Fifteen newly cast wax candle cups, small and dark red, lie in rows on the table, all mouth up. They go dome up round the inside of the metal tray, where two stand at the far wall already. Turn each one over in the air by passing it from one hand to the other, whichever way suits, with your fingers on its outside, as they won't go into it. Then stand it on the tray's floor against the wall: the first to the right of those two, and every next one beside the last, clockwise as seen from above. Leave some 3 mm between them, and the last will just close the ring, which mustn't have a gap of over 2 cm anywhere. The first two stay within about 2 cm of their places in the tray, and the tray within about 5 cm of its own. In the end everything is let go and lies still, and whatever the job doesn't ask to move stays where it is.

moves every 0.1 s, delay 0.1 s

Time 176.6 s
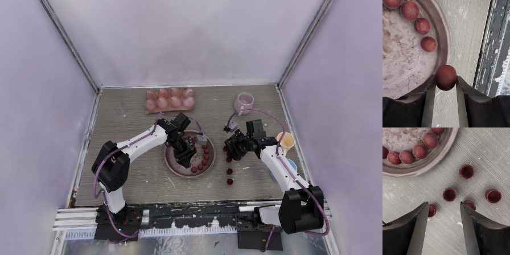C561 R547723346453581536570510571047 L498726330554580474515461409030

R531519502486506481500 L498527501521515513500
R525513501489505485500 L497522503517512511500
R520510501490504487500 L498518504516511509500
R516507501492504488500 L498517505514510509500
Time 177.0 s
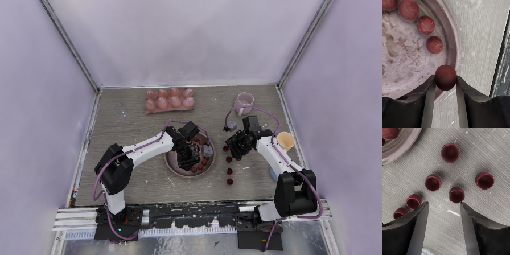C561 R555730347470591527575506566047 L498732329542589484505480402030

R514506501492503489500 L498516503513510508500
R511506500492503491500 L498514502511509508500
R508502499494503494500 L497512502508507506500
R504501499495503495500 L497511502507506506500
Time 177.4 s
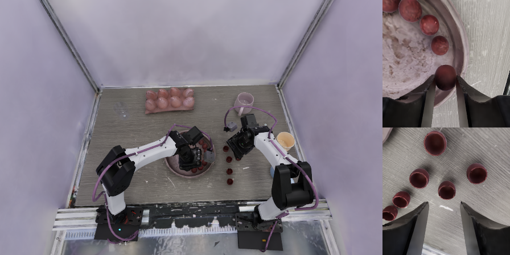C561 R559734348480596522577502563047 L498735329535593492499491400030

R503500499495503495500 L497511502506506506500
R501502499494503494500 L498512500507507506500
R501504499493503494500 L498512499507508507500
R500502498494503495500 L497512499505507506500
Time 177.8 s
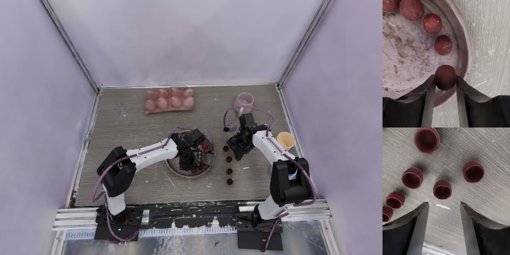C561 R561736348486597519578499562047 L498736330532595496496498400030

R500498498495503497500 L498509500504505505500
R499495498497502498500 L497509501502504504500
R498494499 L497508500501503503500
R498495498 L498508499500503503500
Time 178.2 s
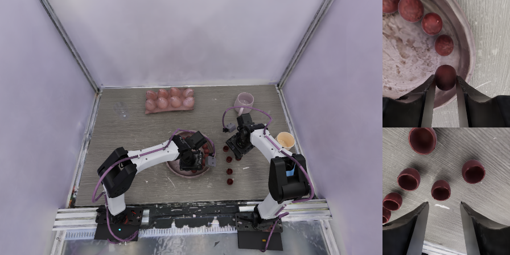C561 R561738348490598517579498561047 L498737330530595500493502400030

R497495498 L498507498500503503500
R498495498 L498506498499503503500
R498497498 L499505498499502502500
R500500498 L499502499
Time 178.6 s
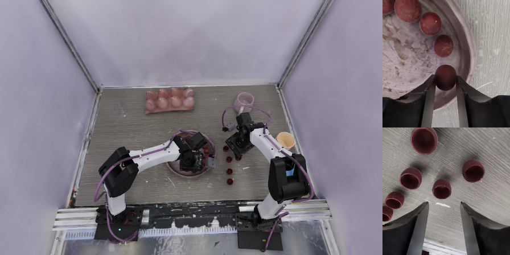C561 R561736348490598516579498561047 L498739330528596499491502400030

R500501498
L499498499
L499498499
L499498499
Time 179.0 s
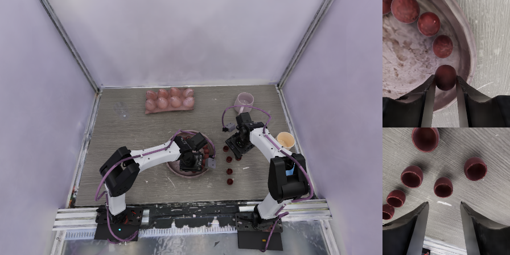C561 R561736347490598514580499560047 L497739330527596499490501401030

hold
hold
L501498500
L501498501
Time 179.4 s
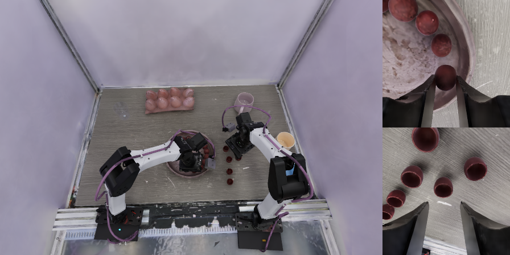C561 R561736347490599514580499560047 L497739329527596498490501401030

L502498501
L502498501
L502498501
L502498501
L502498501
L502498501
L502498501
L502498501
L501498501
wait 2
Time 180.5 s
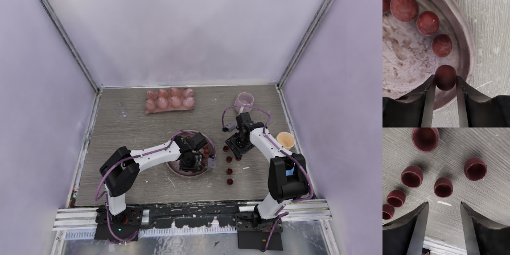C561 R561736347490598514580499560047 L497739330527596498490501401030

hold
R499506501 L501505500500500501500
R498512501 L501510499
R498517500 L501514500
R499521497 L501517500
R500521495 L501518500
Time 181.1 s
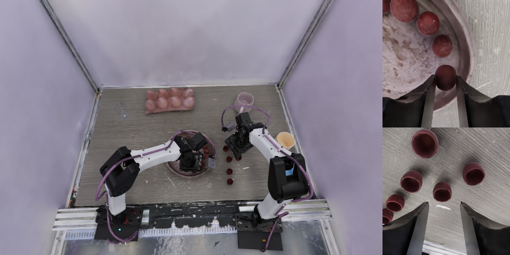C561 R560737349490598517579498561047 L497739330527596498490501401030

R500519496 L499518499
R500517497 L498519498
R501517496 L496520497
R501518495 L495522496499500503500
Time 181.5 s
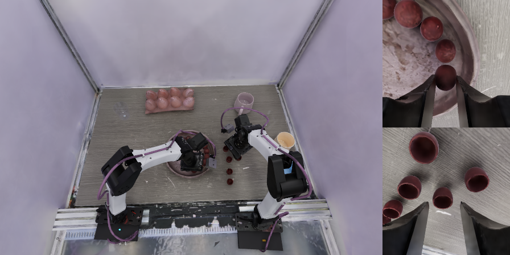C561 R560741349490598517579498561047 L499741331528596499490502401030

R501518495 L495522496499500503500
R501514495 L495519496499500503500
R501511495 L495517496
R501509495 L495515496
